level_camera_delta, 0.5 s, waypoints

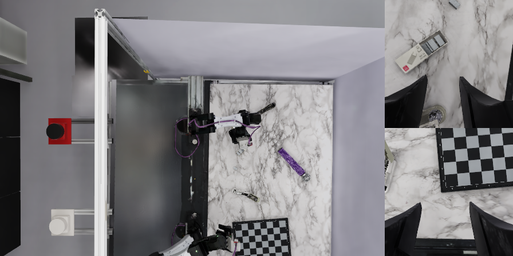R 136 1803 -550, 79 62 0, 1 -1 -100, 68. L 188 1910 -66, 4 60 -80, -97 -17 -17, 45. Camera 1995, -3 100 0, 100 3 0

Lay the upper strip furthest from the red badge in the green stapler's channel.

R500500500500500500501 L500528364494566482500
